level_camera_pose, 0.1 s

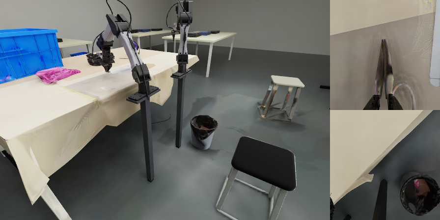R 114 176 1524, -8 96 27, 98 3 18, 81. L -451 362 1240, -23 92 30, 73 -4 69, 10. Camera 1143, 0 50 87, 100 0 0
R529544631492596527598503518081 L387591560477592530573496569010

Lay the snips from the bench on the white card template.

R547552632500598521599502490080 L391583578468589533570499571003
